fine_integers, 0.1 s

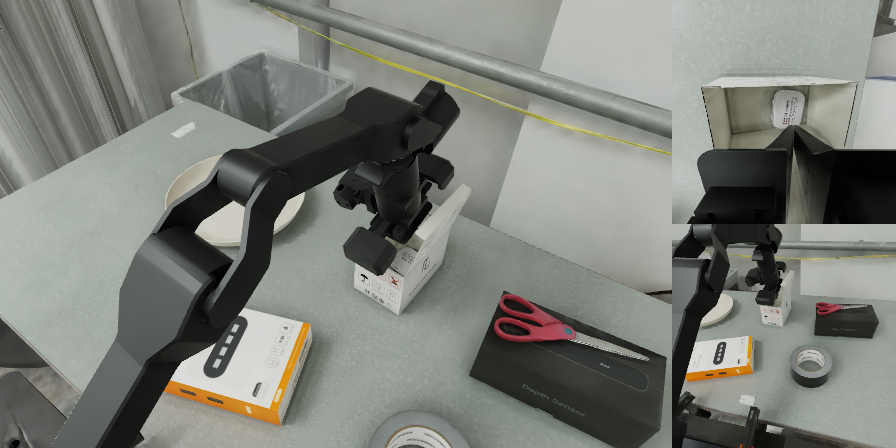R 560 -49 97, 32 -2 -95, 94 -8 33, 0. Camera 110 -232 581, 60 40 -70, 56 -83 0
56013,-4945,9702,21175,19548,3295,0

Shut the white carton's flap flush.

55495,-4872,11167,21153,19534,3331,0
